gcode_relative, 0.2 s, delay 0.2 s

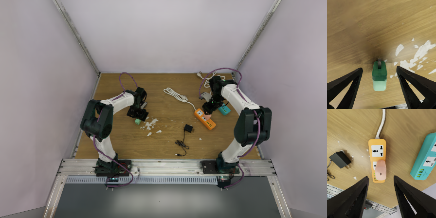R 316 -266 109, 2 2 -100, 60 -80 -1, 51. L 302 186 32, -1 1 -100, -34 -94 0, 70. Camera -114 17 849, 51 0 -86, 1 -100 0

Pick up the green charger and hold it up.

T1 G91 G1 X0.6 Y0.1 Z2.0 A0.4 B-0.5 C0.0 S51.8
T2 G91 G1 X0.0 Y0.0 Z0.0 A0.0 B0.0 C0.0 S28.3
